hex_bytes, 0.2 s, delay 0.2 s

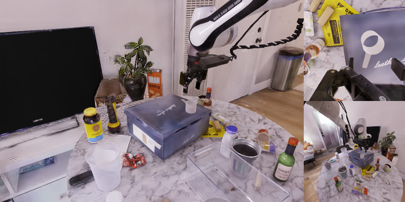R 171 345 789, -6 99 9, -84 0 -55, 73. Camera 577, -1 45 89, 100 3 0

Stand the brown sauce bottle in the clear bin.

7264CD84C81E7548BD2D4
